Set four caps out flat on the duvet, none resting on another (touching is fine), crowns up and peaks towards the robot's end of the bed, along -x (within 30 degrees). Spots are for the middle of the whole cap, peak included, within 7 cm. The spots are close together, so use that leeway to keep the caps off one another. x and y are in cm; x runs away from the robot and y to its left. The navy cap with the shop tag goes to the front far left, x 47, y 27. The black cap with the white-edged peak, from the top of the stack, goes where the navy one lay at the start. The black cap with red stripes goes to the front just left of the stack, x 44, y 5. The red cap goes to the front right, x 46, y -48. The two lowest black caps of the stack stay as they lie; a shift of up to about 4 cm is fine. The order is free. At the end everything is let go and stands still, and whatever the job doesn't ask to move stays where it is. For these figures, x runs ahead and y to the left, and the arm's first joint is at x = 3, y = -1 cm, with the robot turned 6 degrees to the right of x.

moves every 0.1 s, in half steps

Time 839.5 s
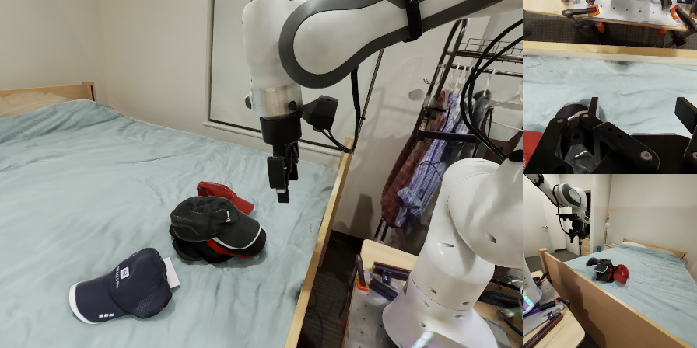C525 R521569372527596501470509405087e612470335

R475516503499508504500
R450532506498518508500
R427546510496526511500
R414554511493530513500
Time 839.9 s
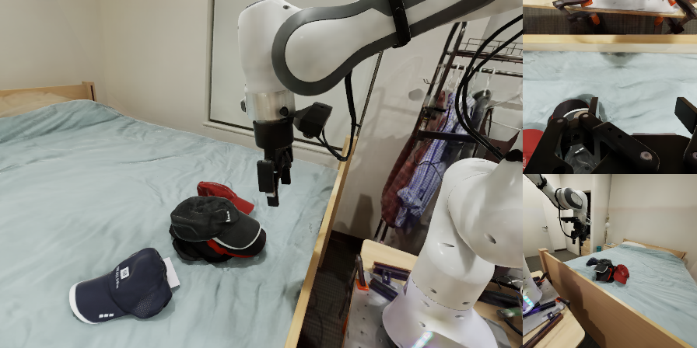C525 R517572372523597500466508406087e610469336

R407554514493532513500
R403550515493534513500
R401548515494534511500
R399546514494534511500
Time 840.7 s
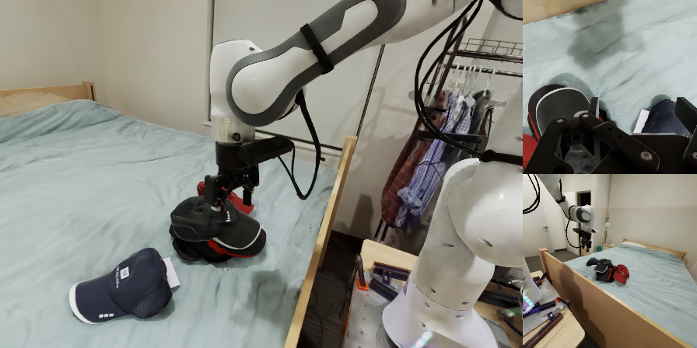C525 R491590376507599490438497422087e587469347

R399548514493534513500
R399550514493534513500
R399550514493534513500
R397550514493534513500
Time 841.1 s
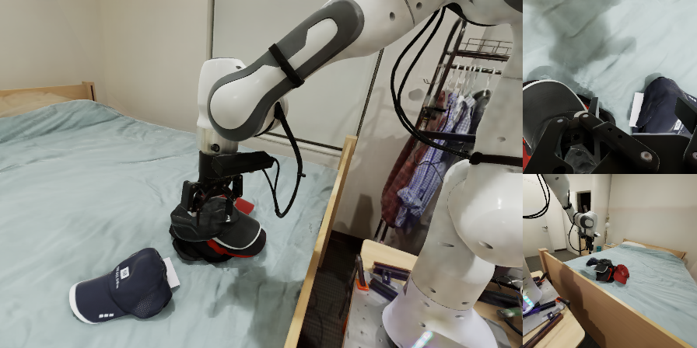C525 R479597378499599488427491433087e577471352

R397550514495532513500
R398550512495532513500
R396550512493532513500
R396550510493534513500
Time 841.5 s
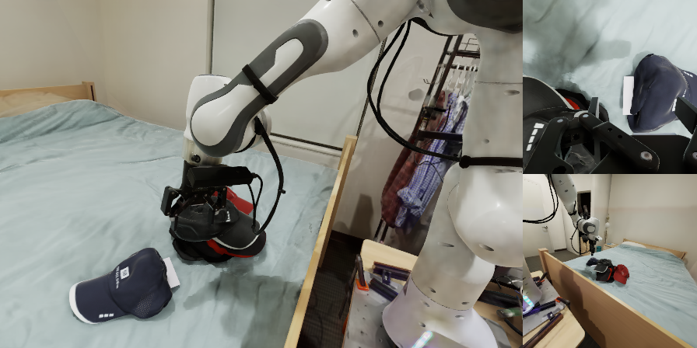C525 R466605380490599487418485444087e567476357

R400548511493532513500
R419536506494524511500
R428530504494520509500
R436522503496518509500
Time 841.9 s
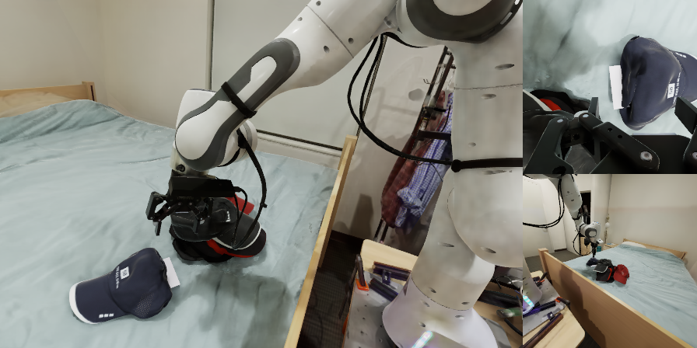C525 R457612381484598487414480454087e559480360

R440518504496518507500
R447516502496516507500
R453514501497514505500
R457512502497512505500
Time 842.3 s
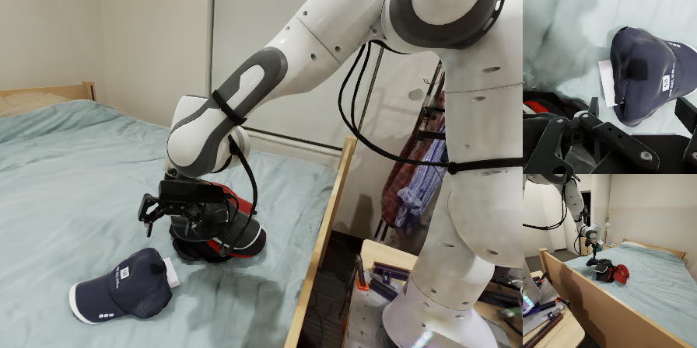C525 R451614382481597487412477459087e555483362

R461510502497512505500
R463508503497512505500
R465508503497510505500
R465508501497510505500
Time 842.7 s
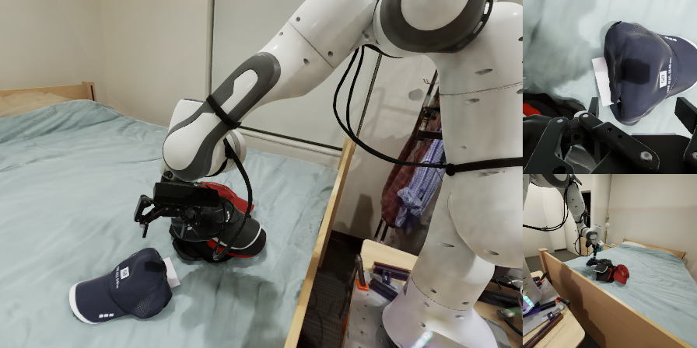C525 R449616382479597487411476462087e553484362

R469504500497508504500
R476502499497506504500
R478498498497506504500
R482496498
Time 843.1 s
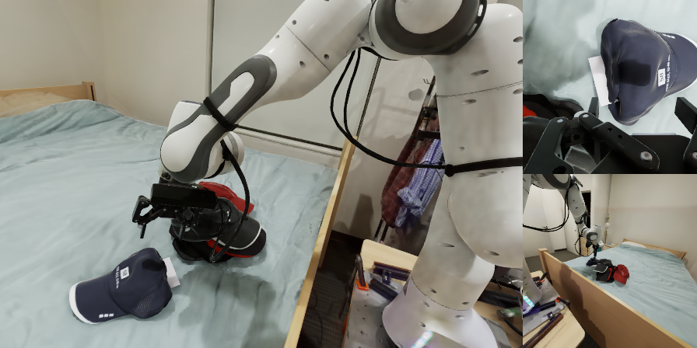C525 R447617383478597487410475464087e551486363

R482496498
R482496498
R486498497
R490500498
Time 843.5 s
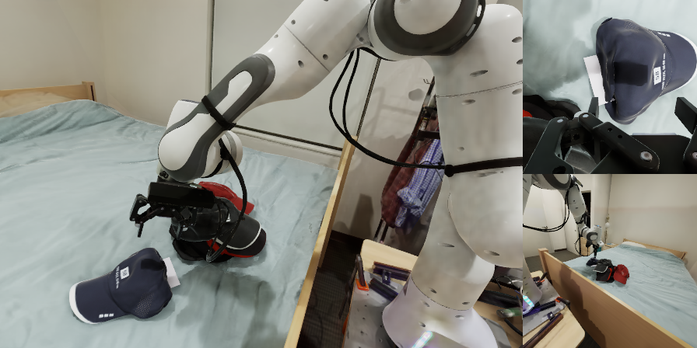C525 R446616382477596487410473466087e551486363

R494502499
hold
hold
hold
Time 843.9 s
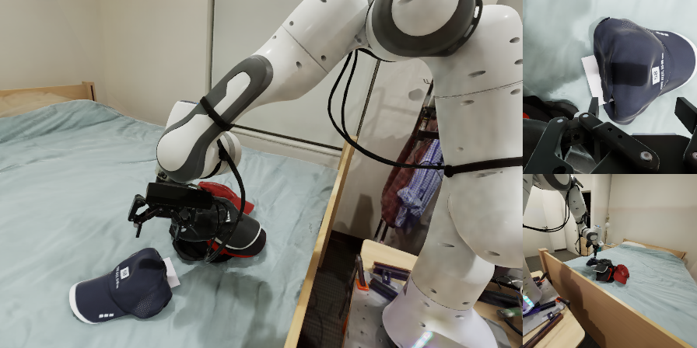C525 R445617382476596487410473466087e550487363

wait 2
R496528497502496498500
R489556494502494498500
R485572491502494498500
R483578494502492498500
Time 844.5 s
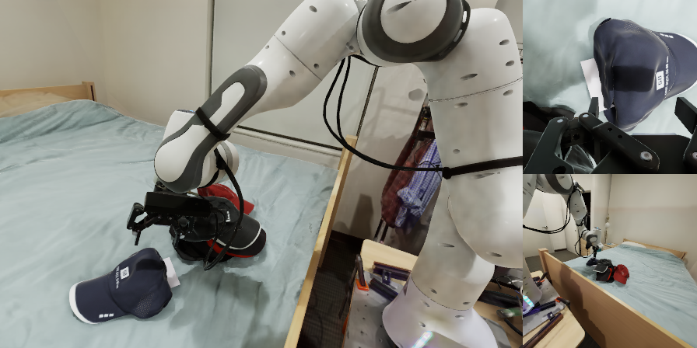C525 R444623381477596487410474466087e547489364

R482570496502492498500
R484558501502492498500
R485542503502492498500
R487532504504492501500
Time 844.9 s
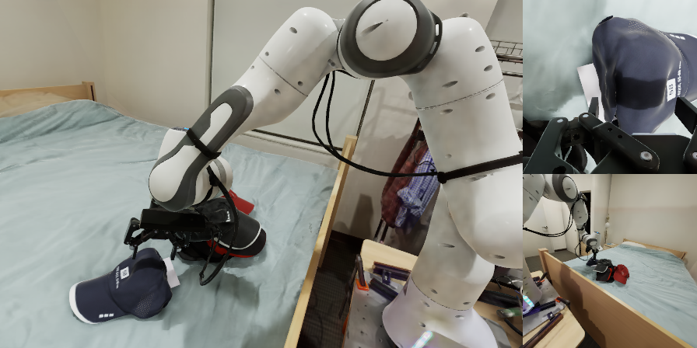C525 R443631380478597486409474466087e542494365

R489526504504492501500
R493524503504492501500
R495522503504492501500
R495520503504492501500
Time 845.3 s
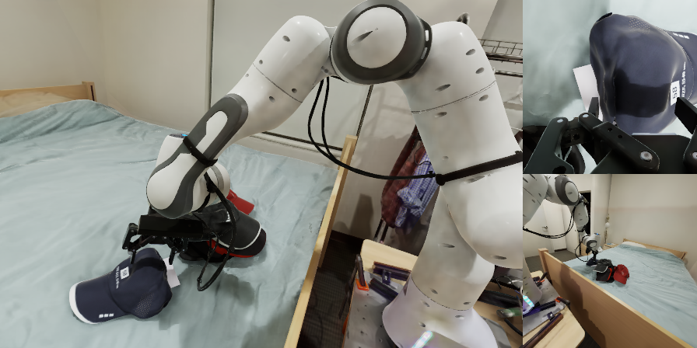C525 R441635379478596486410474466087e540497366

R495520503504492501500
R495518503504492501500
R497512504504492501500
R497508505504492499500
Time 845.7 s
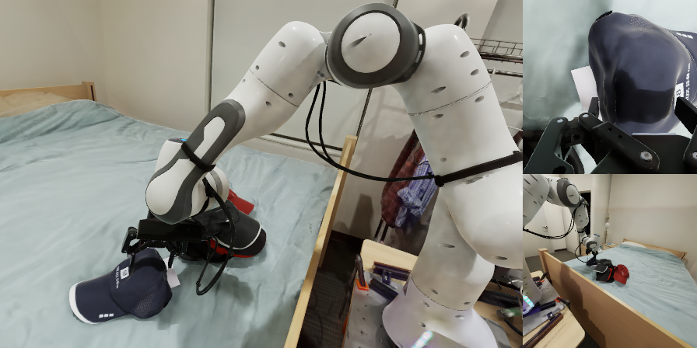C525 R441638379478596486410474466087e538499366

R499504506502492498500
R499502506502492498500
R503502507502492498500
R505502507502492498500
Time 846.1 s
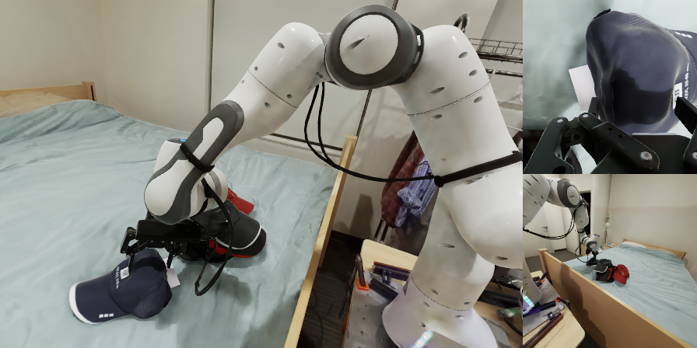C525 R440638379477596486410474465087e538499366

R505502505502492498500
R505500505
R503500505
R504500503
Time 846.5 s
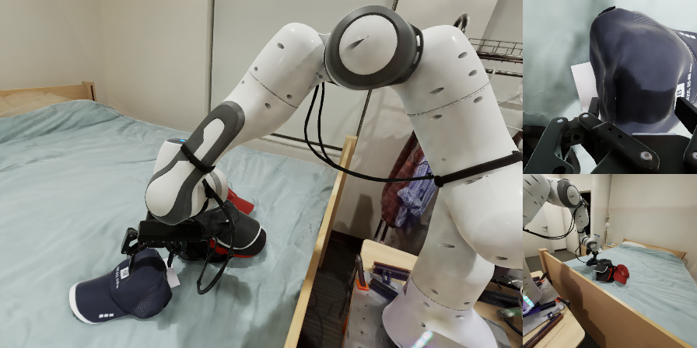C525 R440638380478597487411475462087e538499366

hold
hold
hold
hold
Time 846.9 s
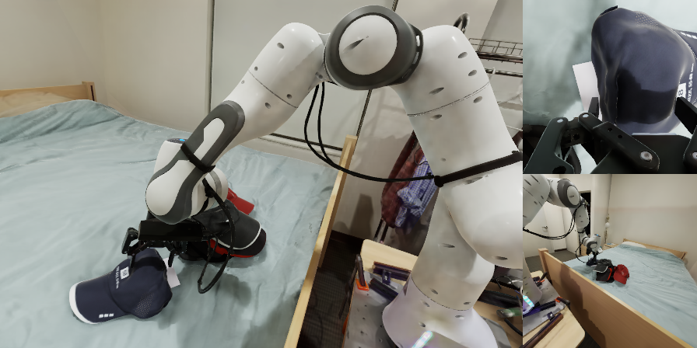C525 R440638380478597487411475462087e538499366

hold
R500498498500500500460
R500498498500500500460
R500498498500502500460
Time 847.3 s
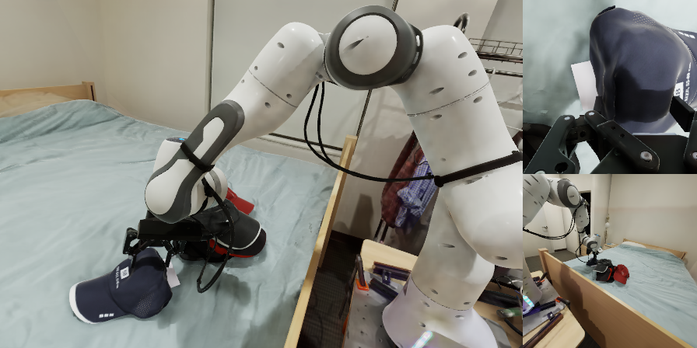C525 R440638380478597487411475462079e538499366

R505502497500502500460
R505502497500502500460
R505502497500502500460
R505502497
R505502497
R505502497
R505502497
R505502497
R505502497
R505502497
R505502497
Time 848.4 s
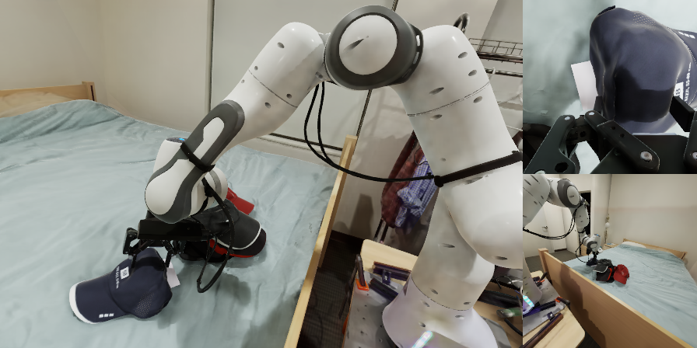C525 R440638380478597487411475462078e538499366

R504502499
R504502499
hold
hold
R503474495
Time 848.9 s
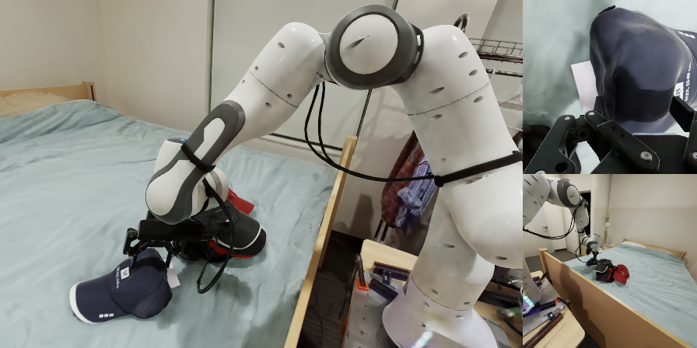C525 R440638380478597487411475463078e538499366

R504448493
R509414473
R511384455
R508394461
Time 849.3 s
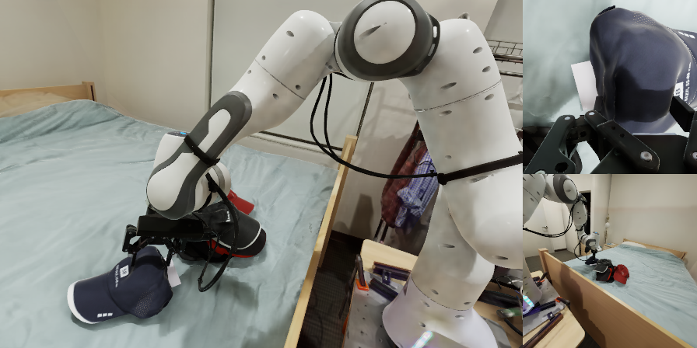C525 R442631376478597487410475464078e541495364

R507418475
R505448495
R501470506
R496478509
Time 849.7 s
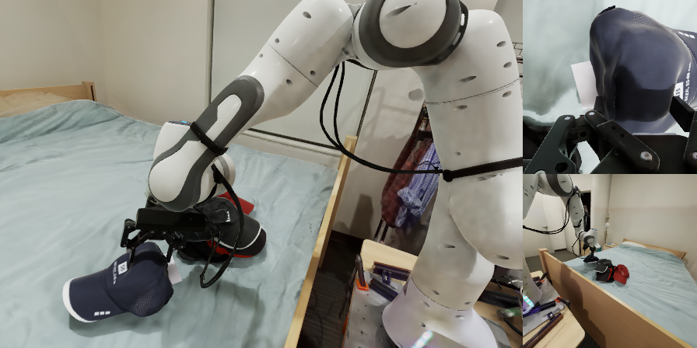C525 R444626373478597487410475463078e545490361

R492478511
R490478508
R491480506
R491486502
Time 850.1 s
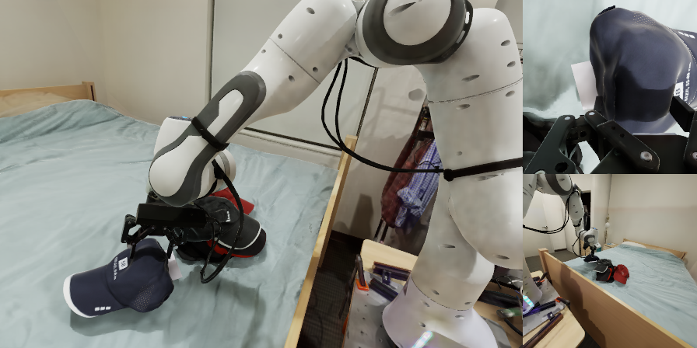C525 R443623374478597487410475463078e546489361

R492494500
R494502501
R494506501
R496506501
R496506501
R496506501
R496506501
R496506501
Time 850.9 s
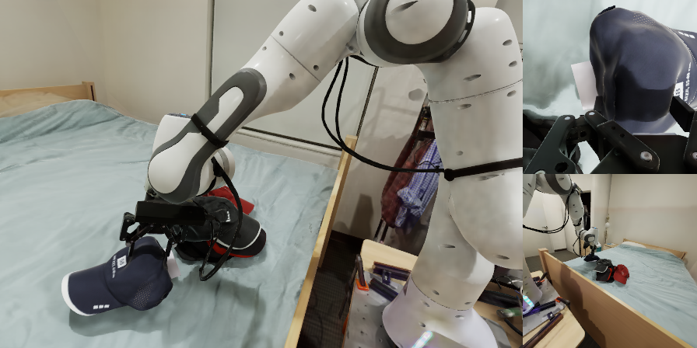C525 R443622374478597487411475463078e547489361

R496506501
R498504502
hold
hold
